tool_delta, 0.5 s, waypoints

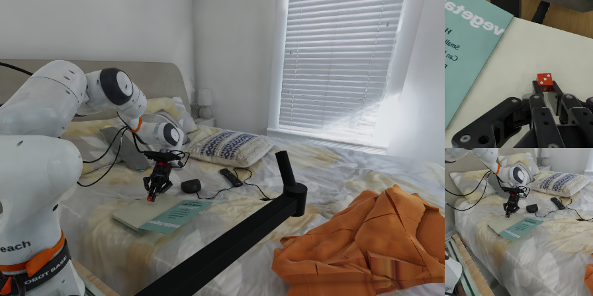R -292 514 863, -20 61 -76, -97 -4 23, 15. Camera 585, 0 32 95, 100 0 0

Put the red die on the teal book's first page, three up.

R496500508500499503485
